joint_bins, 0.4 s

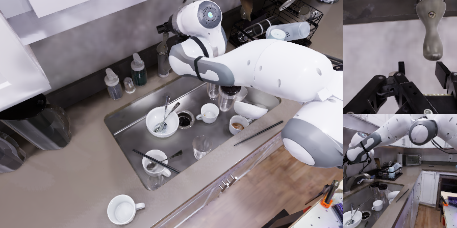R joints 17 54 -22 -66 12 168 10, 940 21 261, 77 -11 -63, 13 99 -1, 48. Camera 288 442 841, 44 -30 -85, -56 -83 0

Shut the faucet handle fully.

128 128 128 127 128 129 128 139
